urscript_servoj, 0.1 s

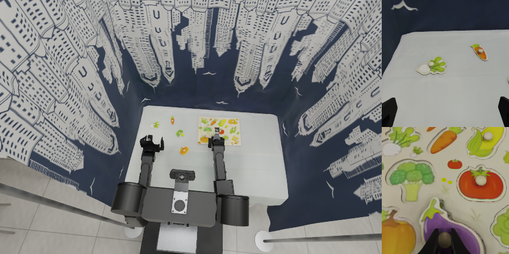R joints -13 2 9 -89 -4 -5 56, 508 -164 28, 71 6 -70, 7 -100 -1, 11. L joints -4 -4 2 106 4 -1 -32, 448 229 89, 94 0 -33, 0 -100 -1, 99. Camera -126 -38 1294, 49 3 -87, 8 -100 1
servoj([-0.2240, 0.0431, 0.1545, -1.5602, -0.0698, -0.0807, 0.9797]) # right
rq_move(226) # right
servoj([-0.0624, -0.0744, 0.0338, 1.8508, 0.0691, -0.0114, -0.5542]) # left
rq_move(2) # left

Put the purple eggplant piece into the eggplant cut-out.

servoj([-0.2183, 0.0460, 0.1554, -1.5563, -0.0677, -0.0796, 0.9600]) # right
rq_move(255) # right
